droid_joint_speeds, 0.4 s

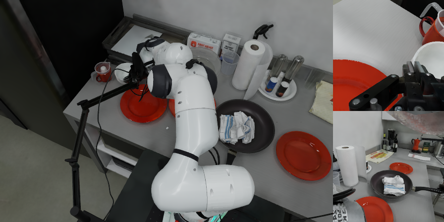R joints 27 71 12 -70 61 134 38, 525 563 99, -26 75 -61, 85 48 23, 8. Camera -210 11 1162, 50 21 -84, 40 -92 0

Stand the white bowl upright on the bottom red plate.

[0.00, 0.00, 0.00, 0.01, 0.00, 0.00, 0.00, 1.00]
